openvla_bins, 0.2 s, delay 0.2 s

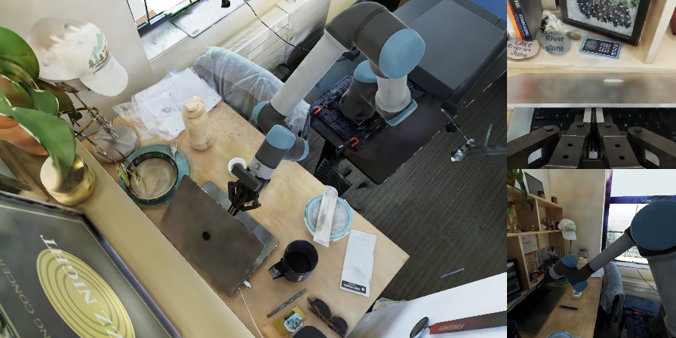R -63 131 1079, -51 79 34, -73 -61 31, 1. Camera 1208, 0 -46 -89

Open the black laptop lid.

119 134 118 128 128 128 0
